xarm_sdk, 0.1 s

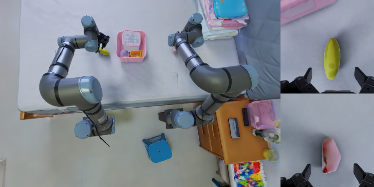R 623 -433 75, 0 0 -100, 72 70 0, 87. L 632 226 86, 0 1 -100, -89 46 0, 88. Camera 90 -6 1091, 13 -5 -99, -9 -100 4
right.set_servo_cartesian([622.6, -433.3, 75.0, -179.8, 0.0, 134.1])
right.set_gripper_position(845)
left.set_servo_cartesian([632.0, 226.1, 85.9, 179.8, 0.3, -117.6])
left.set_gripper_position(850)

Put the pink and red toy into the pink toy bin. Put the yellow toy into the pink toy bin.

right.set_servo_cartesian([622.8, -431.8, 59.1, -179.8, 0.0, 133.6])
right.set_gripper_position(846)
left.set_servo_cartesian([631.6, 225.7, 69.4, 179.8, 0.2, -117.4])
